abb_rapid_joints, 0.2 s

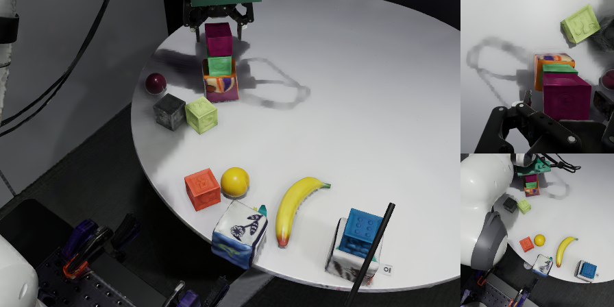R joints 6 37 9 -90 -7 127 -25, 681 160 160, -1 0 -100, -67 74 0, 88. Camera 17 -341 754, 53 37 -77, 58 -82 0
MoveAbsJ [5.8,36.8,8.9,-90.3,-6.5,127.0,-25.1], vmax, fine, tool0;
g_MoveTo 88.2;

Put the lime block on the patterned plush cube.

MoveAbsJ [5.7,35.4,9.1,-90.3,-6.4,125.5,-25.4], vmax, fine, tool0;
